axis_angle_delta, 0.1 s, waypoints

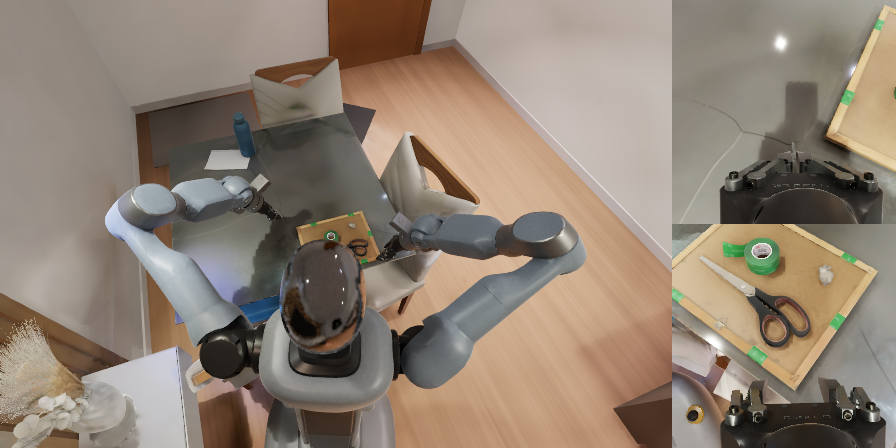R 440 -167 58, 23 36 -91, 84 -54 0, 56. L 571 223 71, 31 -29 -91, -69 -72 0, 7. Camera -192 -31 1198, 55 3 -83, 4 -100 0

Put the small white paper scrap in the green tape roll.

right position: 0.1 -0.1 0.0; rotation: -0.22 -0.57 -0.80 0.1; gripper: 5.6
left position: -0.4 -1.5 0.0; rotation: -0.29 0.95 -0.15 0.4; gripper: 0.0
